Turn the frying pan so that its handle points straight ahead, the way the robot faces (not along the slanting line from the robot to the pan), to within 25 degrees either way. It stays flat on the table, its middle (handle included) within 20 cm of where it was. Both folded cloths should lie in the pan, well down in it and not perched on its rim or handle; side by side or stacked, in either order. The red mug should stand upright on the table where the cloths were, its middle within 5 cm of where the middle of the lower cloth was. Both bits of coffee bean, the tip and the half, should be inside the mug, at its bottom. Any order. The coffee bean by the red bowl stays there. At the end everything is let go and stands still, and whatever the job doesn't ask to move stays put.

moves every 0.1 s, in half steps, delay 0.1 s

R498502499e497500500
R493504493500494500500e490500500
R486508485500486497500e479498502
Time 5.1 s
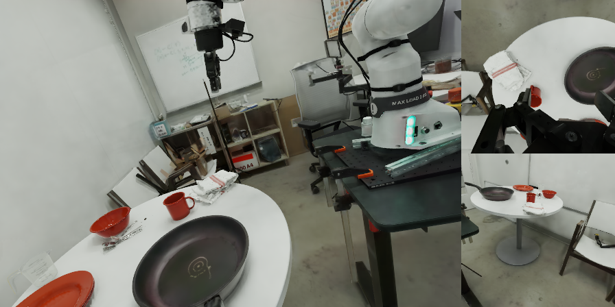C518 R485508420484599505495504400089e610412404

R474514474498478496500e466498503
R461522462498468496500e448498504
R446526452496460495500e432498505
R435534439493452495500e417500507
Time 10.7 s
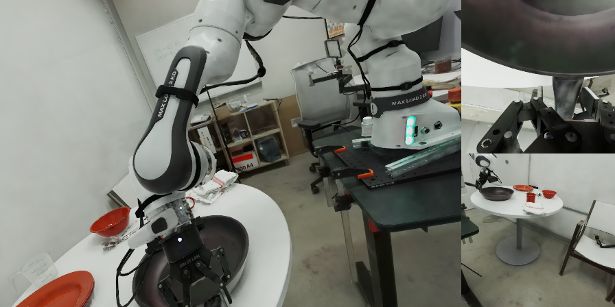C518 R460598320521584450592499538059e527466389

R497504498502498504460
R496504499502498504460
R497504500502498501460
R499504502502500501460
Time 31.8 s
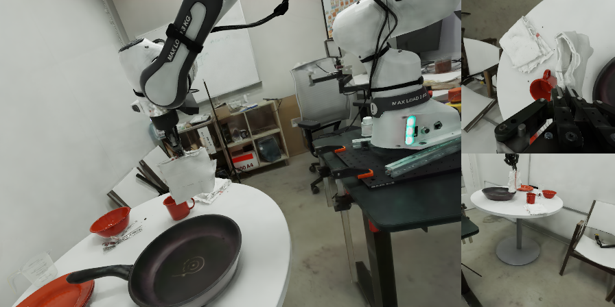C518 R440545422492592538519539410009e552443365

R467500412502516501492
R470508412502516501492
R477522412502514501492
R481532413502512501492
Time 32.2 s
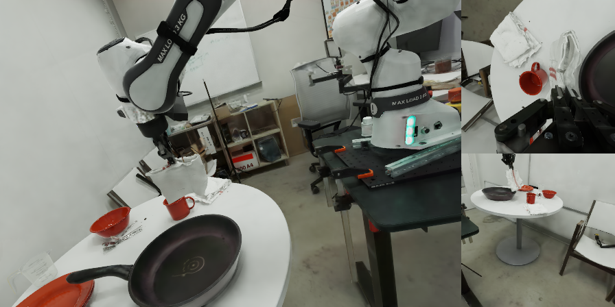C518 R436546409494592538515539409009e551447361

R489544419502510501492
R495552425502508501492
R501558430502508501492
R502560432502508501492
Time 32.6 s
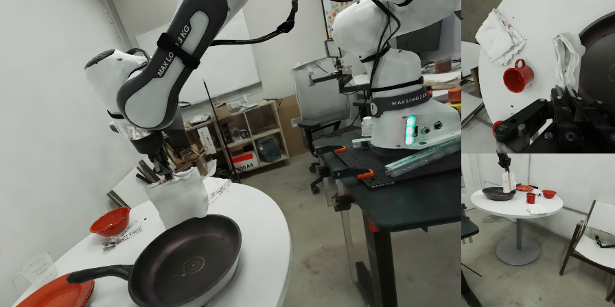C518 R435554397495592538514539409009e550453356

R502558432500506503492
R500558431500506503492
R498556430500506503492
R497556429501506506492
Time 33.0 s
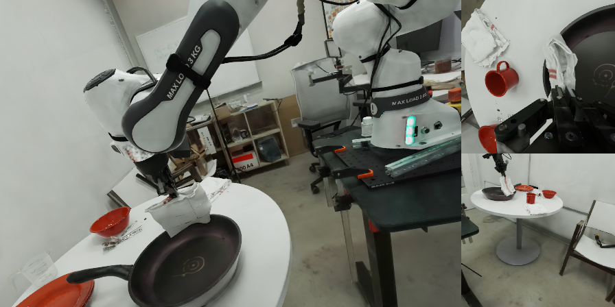C518 R437564387497592538514538409009e550458353

R498556427501506506492
R498556427501506506492
R496556426501506506492
R495556425501506506492
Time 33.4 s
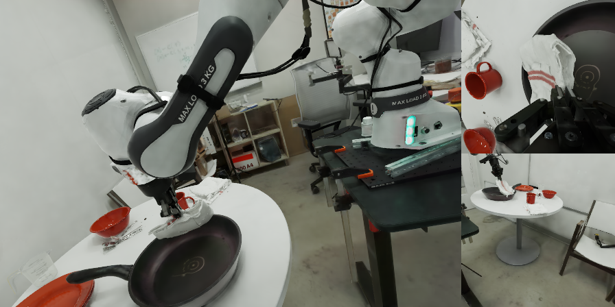C518 R439574376497592538514538409009e550464349

R494560429501506506492
R493562431501506506492
R494568437501506506492
R495574442502504504492
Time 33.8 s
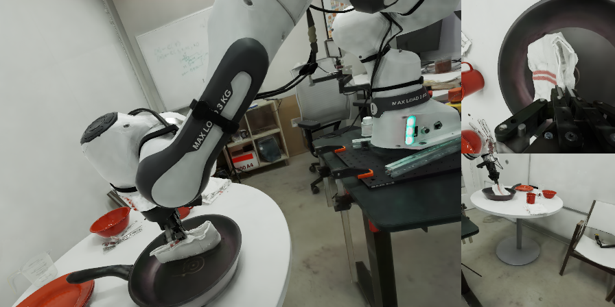C518 R440583365497592538514538409009e550471347

R492574453502504504492
R490570463501504506492
R485560472501506506492
R482550477500506507492
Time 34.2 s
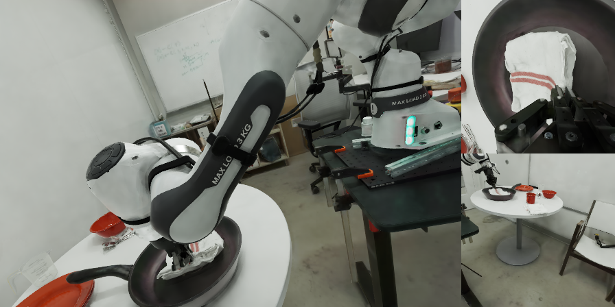C518 R442595358497592539514539409009e549479345

R481538482498506506492
R480530483498506506492
R482524484498506506492
R483520486498504506492
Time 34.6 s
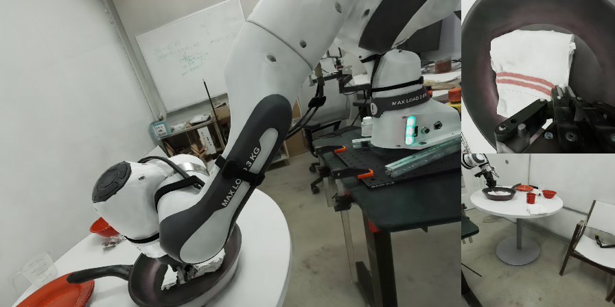C518 R441601356497592540514540409009e548484345

R485518487498504506492
R485518487497504505492
R487516488497506505492
R485516490497506505492
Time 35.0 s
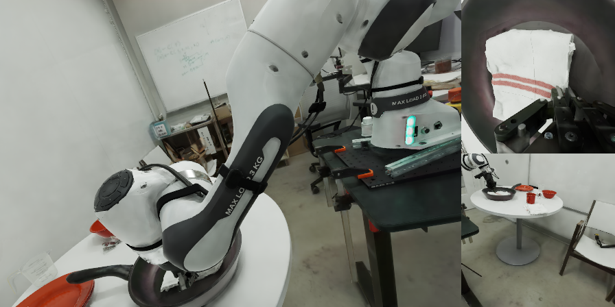C518 R441604356497592540514540409009e547486345

R486512492497506505520
R487510493498506506520
R487508493498506506518
R487504493498504506508
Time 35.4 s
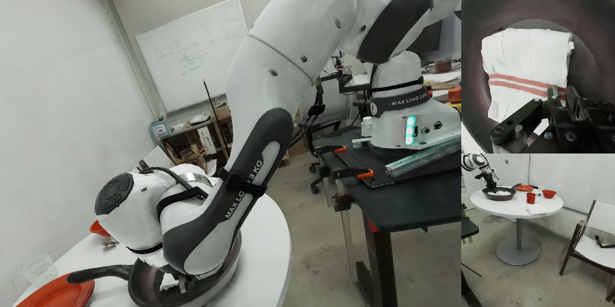C518 R441605355497592540514540409024e547487345

R487502493498504506500
R487500493497504505500
R489502495
R492502497
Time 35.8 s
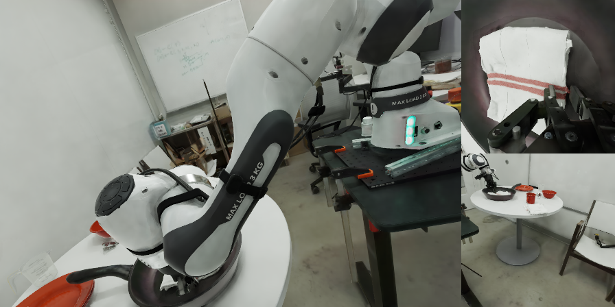C518 R440606355496592539512539409028e547488345

R496502499
hold
hold
hold
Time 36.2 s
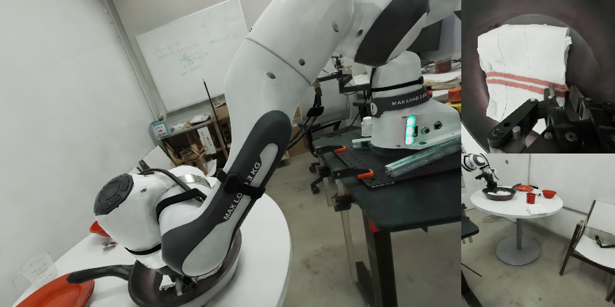C518 R439606355495592538511539408028e546488346

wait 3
R503468500501496498500
R501434498503490500500
R503388510503482500500
R508348520503474500500
R522348548504472498500
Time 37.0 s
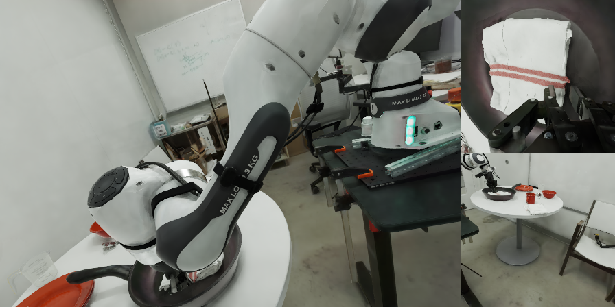C518 R437600354492592538514539409028e547485345

R536366570503472495500
R546404590503474492500
R550434602503476492500
R551460608505478493500
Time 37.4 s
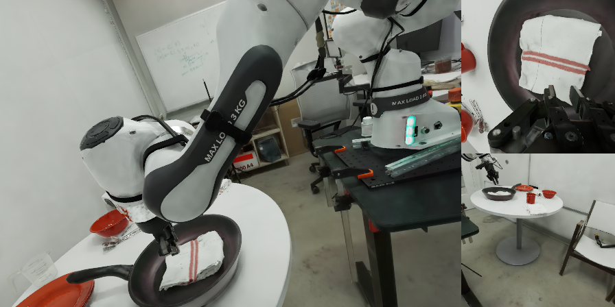C518 R435583361487592537523539411028e551471345

R550472609505478493500
R549478607505478493505
R547480605503478495505
R544480603502478494500
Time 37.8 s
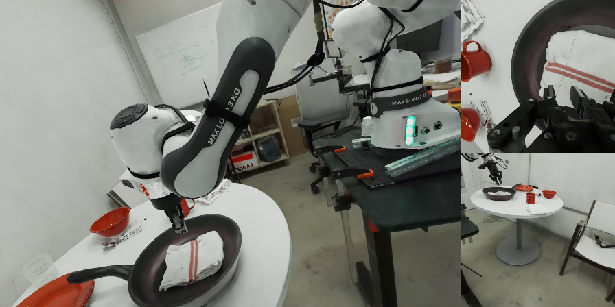C518 R438581376484591538530541414032e552465347

R541480604500478493500
R541482601499478494500
R540484595497478493500
R541486591496480495500
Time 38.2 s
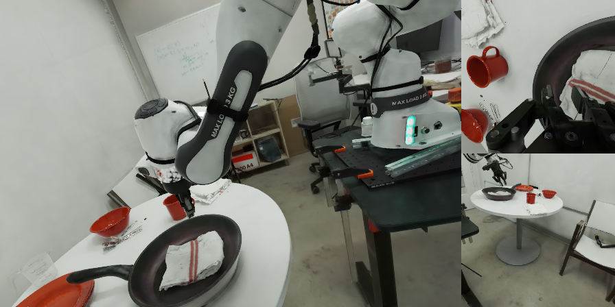C518 R440580392481590539537543418033e551461350

R540488588495480494500
R541488586495478494500
R540488585495478494500
R540488585496478495505
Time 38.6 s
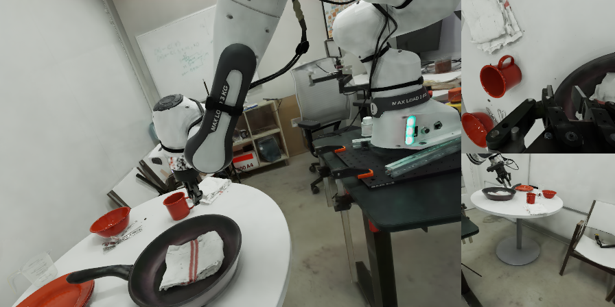C518 R442580405479590538542544420033e548457356

R538486584496478495505
R538488584496478495505
R537490583496478495500
R537494583496476495500
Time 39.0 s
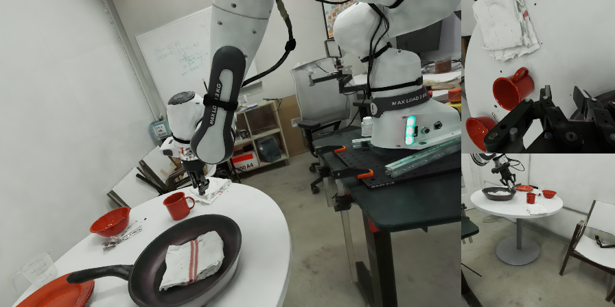C518 R445580422476590537548544424039e543453366

R536498580496476495500
R535504579496476495500
R533510578496476495500
R532516575498476496500
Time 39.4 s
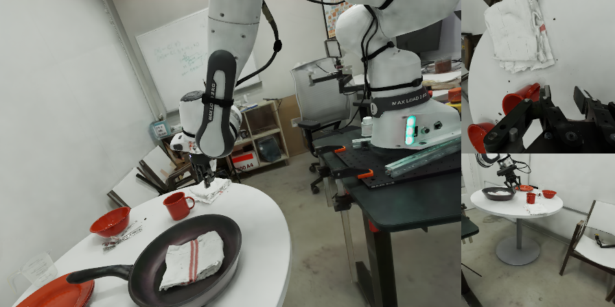C518 R447582437473590534554543428040e538450378

R531522574498474496500
R529530570498474496500
R528534567498476496500
R521520542500480497500
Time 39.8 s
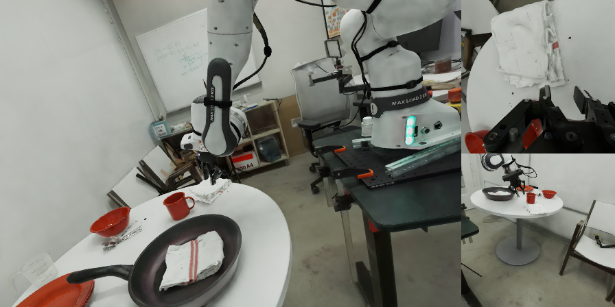C518 R450587450471590532559543432040e534450392

R516518536501480496505
R511518530501480496505
R510522527501480496500
R508518523502484497500
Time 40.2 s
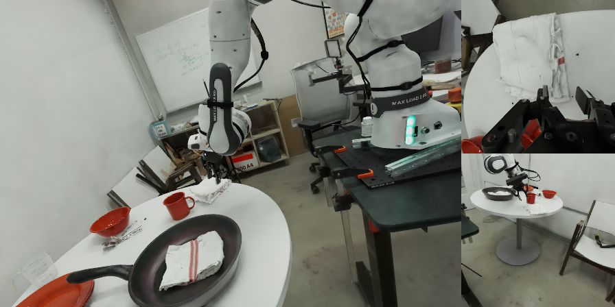C518 R452591457470591529563542434045e532451403

R510518524502484497500
R506518519502484497500
R507520515502484497500
R507518515502486497500
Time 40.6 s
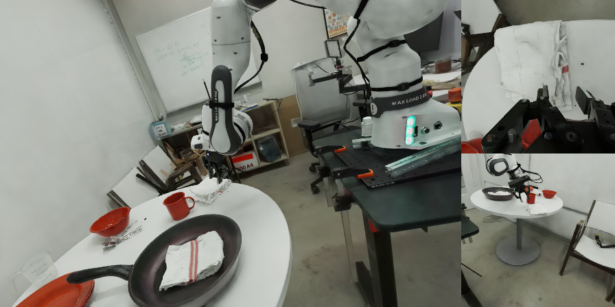C518 R452593462469591528564542436045e532452410

R508518513505486496500
R506516512505486496500
R506516509503486495500
R507516507502488497500
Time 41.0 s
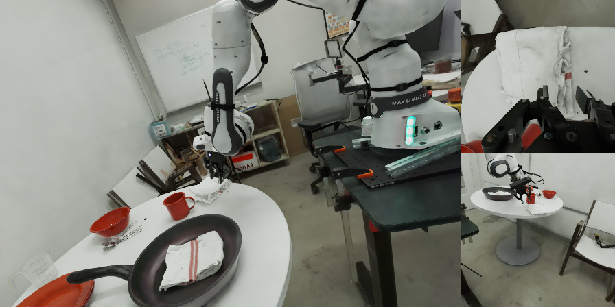C518 R453595465468591528566542437045e531453413

R507512505502488497500
R506510502502488497500
R505506496503488495500
R505506493503490495500
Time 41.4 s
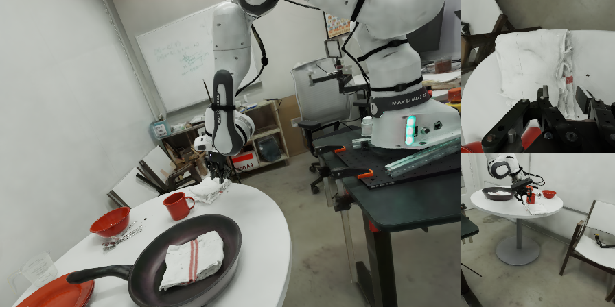C518 R453596466468591527566542438045e531454415

R505506493503490495500
R506506492503490495500
R507506493502492497500
R506504495502494497500
